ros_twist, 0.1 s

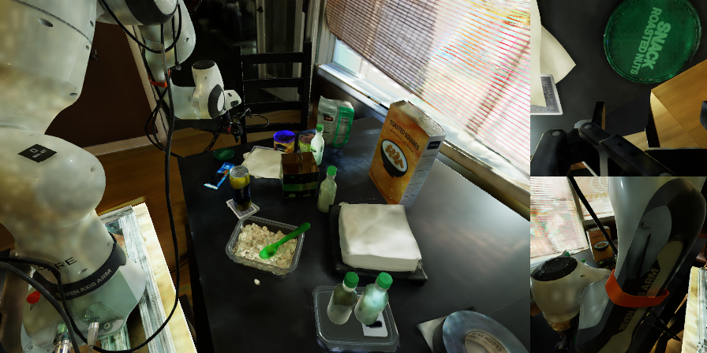R 486 470 49, 21 19 -96, -68 74 0, 87. Camera 151 -395 629, 39 65 -65, 85 -52 -1

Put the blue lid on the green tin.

twist: {linear: {x: 0.168, y: -0.107, z: 0.043}, angular: {x: -0.01, y: -0.01, z: -0.88}}
gripper: {position: 0.088}
